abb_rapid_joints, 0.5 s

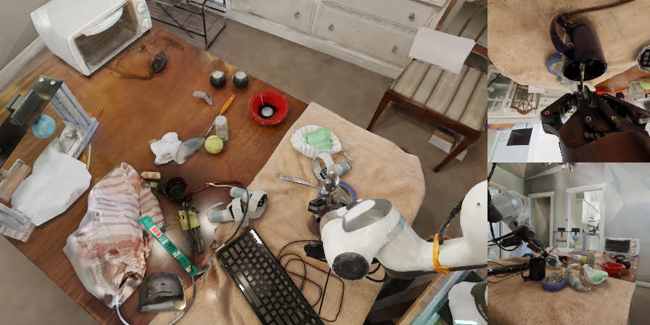R joints 42 7 -12 -142 -69 133 137, 474 124 127, 45 -54 -72, 77 64 0, 11. Camera 359 546 1046, 35 -30 -89, -65 -76 0
MoveAbsJ [42.4,7.3,-12.4,-142.3,-69.1,133.2,137.3], vmax, fine, tool0;
g_MoveTo 11.3;

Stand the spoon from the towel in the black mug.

MoveAbsJ [42.4,7.3,-12.8,-142.3,-69.2,133.5,137.3], vmax, fine, tool0;
g_MoveTo 4.0;
